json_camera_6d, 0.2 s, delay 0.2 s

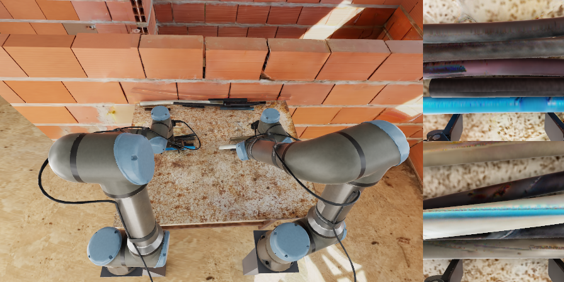R 240 71 1182, -1 56 83, 100 -4 3, 88. L -216 60 1187, 0 56 83, 100 -5 3, 87. Camera 1024, 0 -56 -83
{"right": {"position": [0.240, 0.071, 1.182], "rotation": [-0.051, -0.828, 0.559, 0.999, -0.039, 0.033], "gripper": 0.088}, "left": {"position": [-0.216, 0.060, 1.187], "rotation": [-0.055, -0.830, 0.555, 0.998, -0.047, 0.029], "gripper": 0.087}}

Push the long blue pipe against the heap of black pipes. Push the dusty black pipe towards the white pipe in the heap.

{"right": {"position": [0.238, 0.018, 1.218], "rotation": [-0.051, -0.828, 0.558, 0.999, -0.040, 0.032], "gripper": 0.088}, "left": {"position": [-0.220, 0.014, 1.217], "rotation": [-0.057, -0.829, 0.557, 0.998, -0.049, 0.029], "gripper": 0.087}}
